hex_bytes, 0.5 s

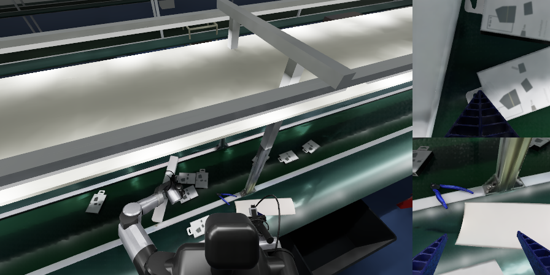R 246 1196 391, -14 59 80, 99 2 16, 103. L -227 1243 535, -5 92 39, 99 -1 15, 0. Camera 1284, -1 76 65, 100 2 0

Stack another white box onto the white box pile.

8008008008008008000008148F27DA65D75EC26FEE
